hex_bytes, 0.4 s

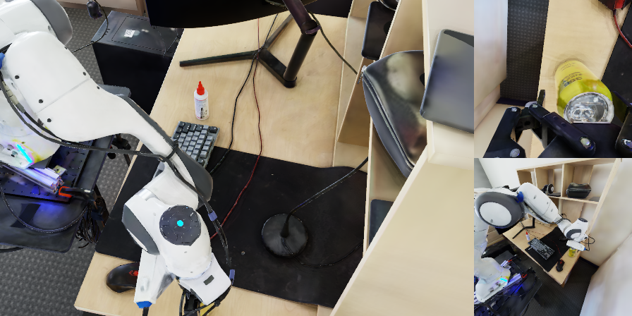R -79 1034 369, 2 100 2, 6 -2 100, 88. Camera 1120, 1 81 58, 100 -1 0

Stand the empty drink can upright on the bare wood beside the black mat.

7FD8155C0800800800000
